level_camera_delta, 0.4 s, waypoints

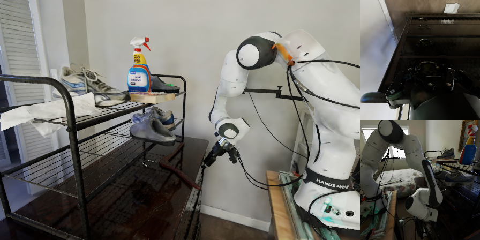R 168 525 920, -54 83 16, -29 0 -96, 80. Camera 436, 1 27 96, 100 -5 0

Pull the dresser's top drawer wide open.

R502501500499501500453
